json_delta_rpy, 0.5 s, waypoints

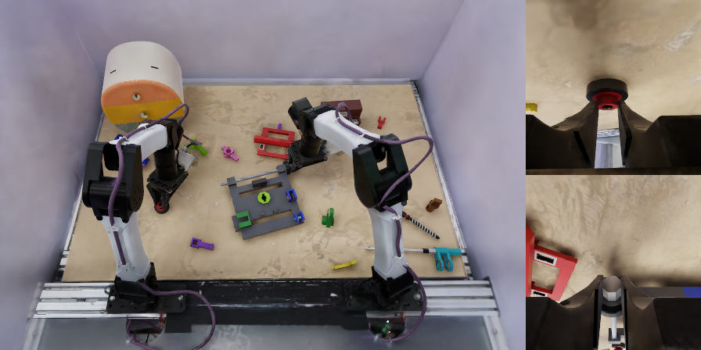R 389 -94 35, 7 0 -100, -96 -27 -7, 18. L 273 303 28, -23 12 -97, -46 -89 0, 21. Camera -162 13 966, 49 -1 -87, -1 -100 0

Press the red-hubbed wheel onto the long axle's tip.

{"right": {"position": {"x": -0.6, "y": -0.8, "z": 0.3}, "rotation": {"roll": 0.3, "pitch": 0.3, "yaw": 0.0}, "grip": 0.00}, "left": {"position": {"x": -0.1, "y": -10.0, "z": 40.0}, "rotation": {"roll": 0.2, "pitch": -0.3, "yaw": 0.2}, "grip": 0.00}}
